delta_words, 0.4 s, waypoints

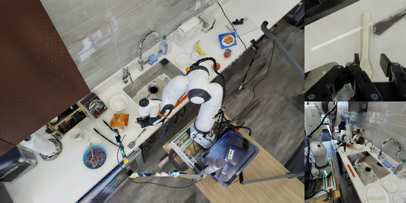R -51 1485 576, 0 100 -1, -95 0 -32, 40. Camera 1713, 0 89 46, 100 0 0

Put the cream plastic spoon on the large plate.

R down 20 tipaway 0 open 1
